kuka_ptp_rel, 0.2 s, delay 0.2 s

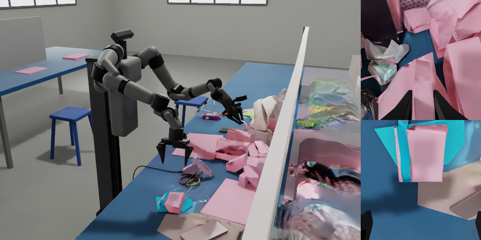R joints -64 67 -65 -79 -17 1 -70, 457 -465 180, 2 -25 -97, 100 9 0, 89. L joints -23 11 -15 -103 23 69 -1, 616 74 181, 66 -30 -69, -41 -91 0, 18. Camera 917 -1654 821, -32 88 -34, 94 34 0

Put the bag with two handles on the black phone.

R: PTP_REL {A1 -0.90, A2 -0.08, A3 -1.29, A4 -2.77, A5 -0.71, A6 0.95, A7 0.32}
R: GRIP(84.7)
L: PTP_REL {A1 2.55, A2 2.12, A3 0.66, A4 -4.73, A5 0.86, A6 0.81, A7 0.96}
L: GRIP(13.4)
